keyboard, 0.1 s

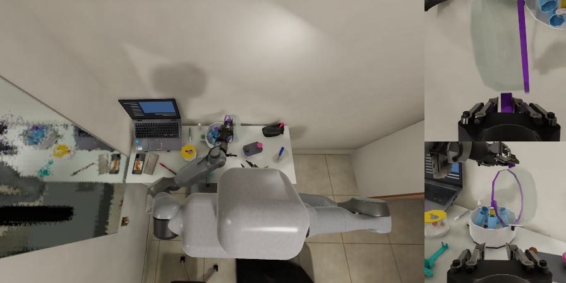R 179 1104 279, -49 42 76, 84 0 54, 38. L 92 1000 524, 32 27 91, -92 32 22, 26. Camera 1296, -2 93 36, 100 2 0

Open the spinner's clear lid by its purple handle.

L> d10 r1 e1 j2 x1
